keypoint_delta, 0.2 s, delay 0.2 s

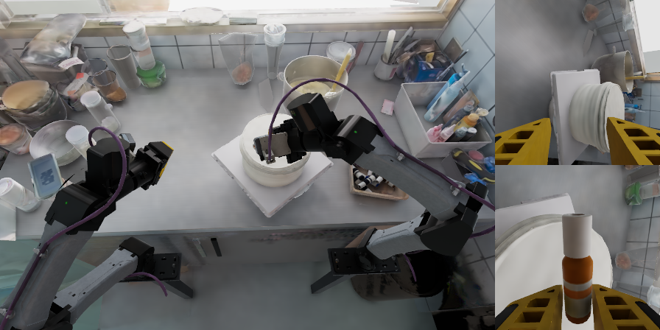R 69 586 433, -54 69 48, -24 -67 71, 19. L -211 582 380, 37 51 78, 48 -82 31, 41. Camera 882, 0 85 52, 100 0 0

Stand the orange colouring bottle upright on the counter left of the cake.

R379529520434424510443434476 L508518506520431498585437498
